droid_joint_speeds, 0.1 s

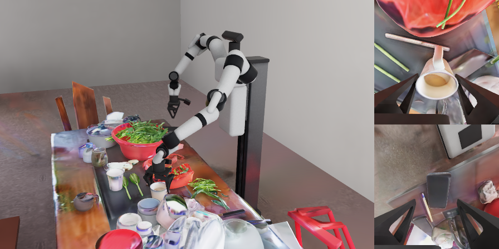R joints -67 91 -100 -100 -63 -35 -20, 198 -414 119, 0 -1 -100, 42 91 -1, 89. L joints -43 27 -27 -36 -63 -46 -58, 502 347 46, -1 1 -100, -79 62 2, 79. Camera 845 1713 860, -31 -89 -34, -94 33 0

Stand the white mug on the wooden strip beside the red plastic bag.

[0.00, 0.00, 0.00, 0.00, 0.00, 0.00, 0.00, 0.00, 0.00, 0.01, -0.06, 0.00, 0.05, 0.01, 0.02, 0.25]
